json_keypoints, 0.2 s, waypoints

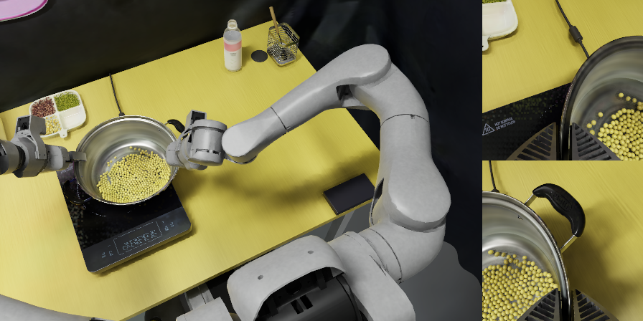R 532 -12 138, 50 10 -86, -40 -85 -34, 10. L 647 223 149, 36 -42 -83, -42 -87 26, 11. Camera -92 111 1128, 47 -24 -85, -45 -89 0
{"right": {"points": [471.6, -24.3, 241.3, 538.1, 0.7, 143.4, 526.0, -24.7, 133.3]}, "left": {"points": [604.4, 273.6, 249.4, 640.6, 209.1, 153.6, 653.6, 236.1, 145.4]}}

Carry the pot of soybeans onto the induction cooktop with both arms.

{"right": {"points": [468.4, 44.8, 240.2, 536.4, 57.3, 141.6, 526.4, 41.4, 134.7]}, "left": {"points": [631.8, 322.1, 236.3, 662.6, 259.6, 138.1, 672.9, 276.0, 133.0]}}
